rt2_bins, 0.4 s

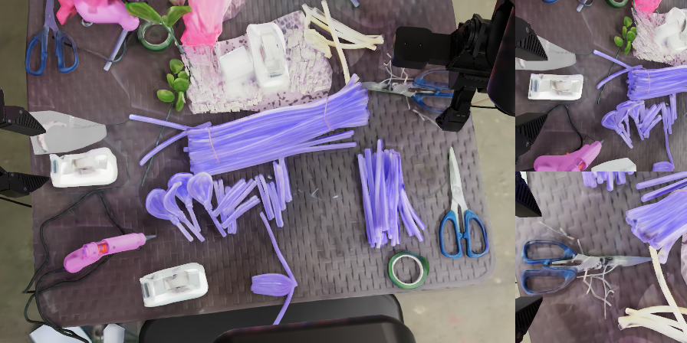R 442 -311 35, 0 0 -100, 97 -22 0, 93. L 383 317 130, 1 -42 -91, -100 -1 0, 65. Camera 155 23 1055, 18 -2 -98, -10 -99 0

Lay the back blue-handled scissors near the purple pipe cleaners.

0 136 128 128 128 129 139 32 127 130 130 128 128 128 100
